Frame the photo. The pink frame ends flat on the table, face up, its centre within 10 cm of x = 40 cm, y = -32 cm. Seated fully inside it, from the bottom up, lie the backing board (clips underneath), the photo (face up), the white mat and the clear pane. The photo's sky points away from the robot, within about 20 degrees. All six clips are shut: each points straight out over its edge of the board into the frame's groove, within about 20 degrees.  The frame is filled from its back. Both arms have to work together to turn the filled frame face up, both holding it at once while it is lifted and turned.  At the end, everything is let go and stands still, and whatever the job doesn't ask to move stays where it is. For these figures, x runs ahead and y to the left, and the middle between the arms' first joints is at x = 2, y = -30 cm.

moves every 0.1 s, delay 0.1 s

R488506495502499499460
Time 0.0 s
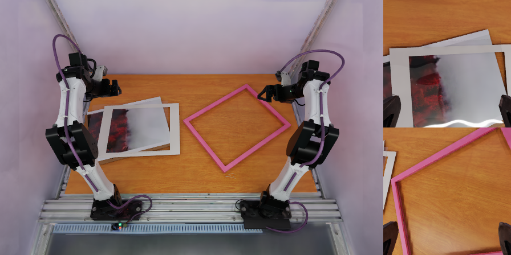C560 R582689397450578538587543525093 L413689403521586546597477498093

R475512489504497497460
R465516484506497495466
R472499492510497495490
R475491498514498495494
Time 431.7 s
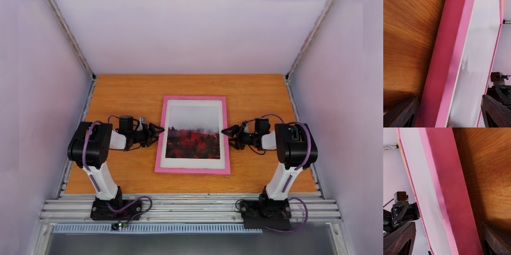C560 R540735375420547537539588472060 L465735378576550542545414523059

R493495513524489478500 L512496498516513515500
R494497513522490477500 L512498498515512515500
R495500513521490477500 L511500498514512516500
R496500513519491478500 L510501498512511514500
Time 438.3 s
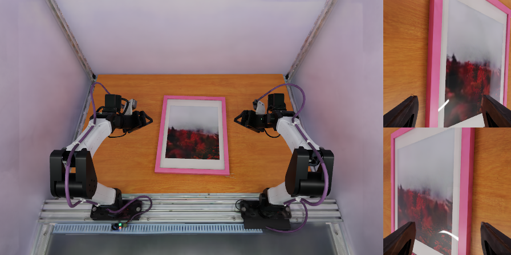C560 R555708378444573540579561498060 L452709377555572541579439502059

hold
hold
hold
hold
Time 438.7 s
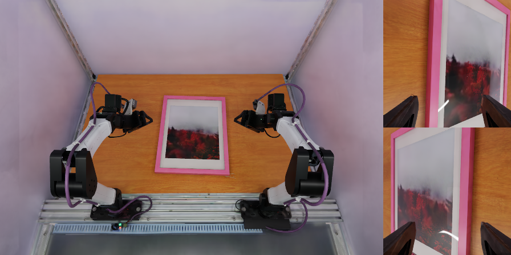C560 R555708378444573540579561498060 L452709378555572541579439502059

done
